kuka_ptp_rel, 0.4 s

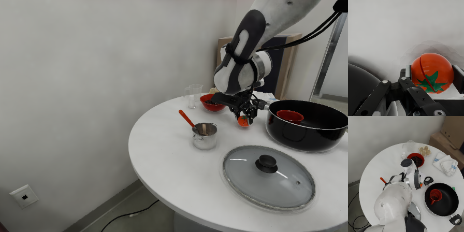R joints 18 49 -27 -100 3 142 78, 647 -125 31, -4 -29 -96, 99 15 -9, 54. Camera 161 398 412, 83 -32 -46, -39 -92 -6

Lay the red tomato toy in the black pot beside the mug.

PTP_REL {A1 3.75, A2 -9.79, A3 -3.60, A4 -2.46, A5 -1.29, A6 -7.23, A7 -0.60}
GRIP(14.3)
